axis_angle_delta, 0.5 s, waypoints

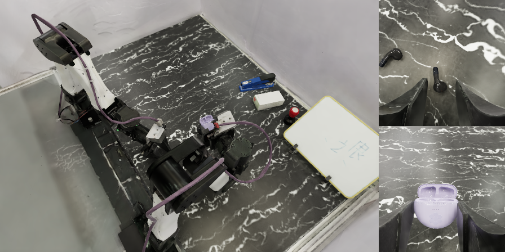R 324 -104 131, 17 99 0, 98 -17 10, 50. L 166 -79 31, 48 -77 -42, -85 -53 1, 32. Camera 13 -445 831, 30 45 -84, 83 -56 0

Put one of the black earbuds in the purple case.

right position: 0.0 0.0 -0.1; rotation: 0.29 0.19 -0.94 0.2; gripper: 0.7
left position: -0.1 0.3 -1.0; rotation: 0.93 0.28 -0.25 1.4; gripper: 3.2
